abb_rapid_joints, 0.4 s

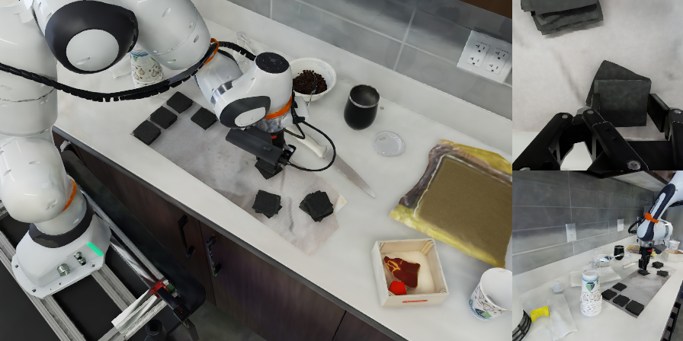R joints -18 18 0 -137 -1 155 -31, 476 -155 25, -1 0 -100, -23 97 0, 49. Camera -50 -661 1043, 39 41 -82, 72 -69 0
MoveAbsJ [-18.3,18.0,0.0,-136.7,-1.3,154.7,-30.9], vmax, fine, tool0;
g_MoveTo 49.2;

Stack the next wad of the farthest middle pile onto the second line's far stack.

MoveAbsJ [-13.2,12.4,0.7,-140.9,-1.2,153.4,-22.6], vmax, fine, tool0;
g_MoveTo 8.7;
